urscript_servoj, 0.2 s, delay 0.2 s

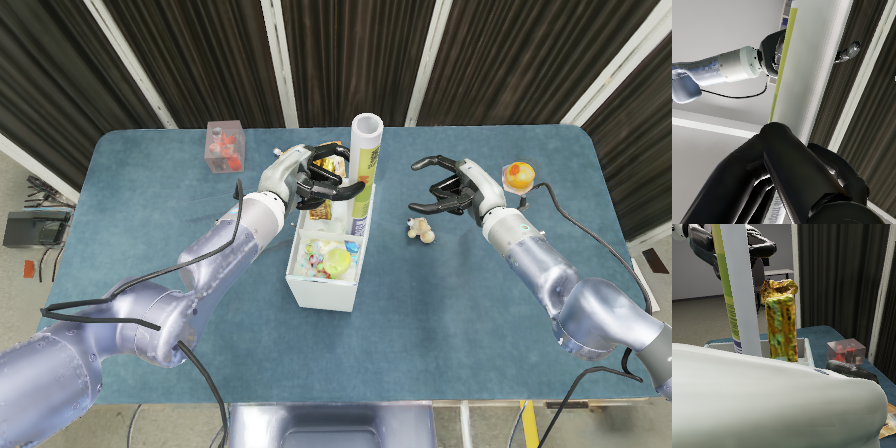R joints 39 -59 54 -107 23 31 -22, 507 -145 322, 13 98 -12, 99 -14 -8, 71, tips -27 91 121, -44 149 130, -36 79 73, -54 75 74, -70 76 61. L joints -134 -48 28 -110 -1 24 -86, 470 -43 419, 9 -100 3, 97 8 -23, 36, tips 17 99 112, 39 132 133, 40 84 70, 54 79 61, 67 79 52. Camera 203 -17 854, 40 1 -91, 1 -100 0
servoj([0.6729, -1.0379, 0.9467, -1.8729, 0.4010, 0.5475, -0.3827]) # right
rq_move(73) # right
set_thumb([-0.027, 0.091, 0.121]) # right
set_index([-0.044, 0.149, 0.130]) # right
set_middle([-0.036, 0.079, 0.073]) # right
set_ring([-0.054, 0.075, 0.074]) # right
set_little([-0.070, 0.076, 0.061]) # right
servoj([-2.3444, -0.8358, 0.4933, -1.9201, -0.0099, 0.4131, -1.4975]) # left
rq_move(161) # left
set_thumb([0.017, 0.099, 0.112]) # left
set_index([0.039, 0.132, 0.133]) # left
set_middle([0.040, 0.084, 0.070]) # left
set_ring([0.054, 0.079, 0.061]) # left
set_little([0.067, 0.079, 0.052]) # left

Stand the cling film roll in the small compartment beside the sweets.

rq_move(59) # right
servoj([-2.3159, -0.8666, 0.4775, -1.9292, -0.0007, 0.4582, -1.5029]) # left
rq_move(255) # left
